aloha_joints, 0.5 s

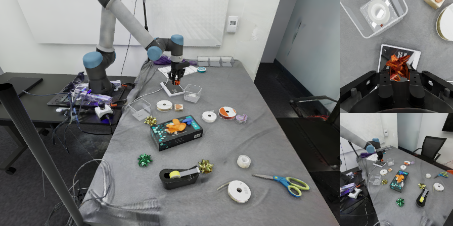R joints -186 -71 118 -137 -90 47, 515 80 88, -1 0 -100, -79 -61 1, 30. Camera 566 -1029 683, -7 78 -62, 100 8 0
[-3.249, -1.237, 2.063, -2.388, -1.571, 0.812, 0.36]

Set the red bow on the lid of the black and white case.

[-3.243, -1.148, 2.114, -2.537, -1.570, 0.814, 0.83]
